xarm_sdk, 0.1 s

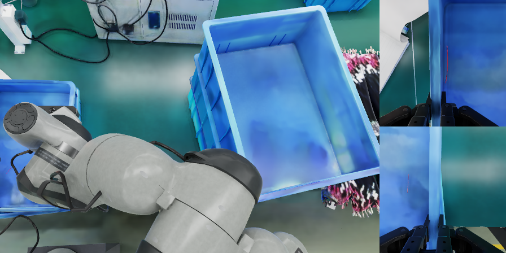R 346 231 188, 1 0 -100, -2 -100 0, 14. L 421 497 184, 1 0 -100, -1 -100 0, 14. Camera 142 -46 1167, 28 -10 -96, -4 -100 9
right.set_servo_cartesian([346.4, 231.2, 188.5, 179.9, -0.4, -0.9])
right.set_gripper_position(134)
left.set_servo_cartesian([421.1, 496.6, 184.2, 179.9, -0.3, -0.8])
left.set_gripper_position(135)

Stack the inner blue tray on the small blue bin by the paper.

right.set_servo_cartesian([344.8, 227.4, 175.7, 179.7, -0.3, -0.8])
right.set_gripper_position(0)
left.set_servo_cartesian([421.0, 496.7, 172.6, 180.0, -0.5, -0.8])
left.set_gripper_position(2)
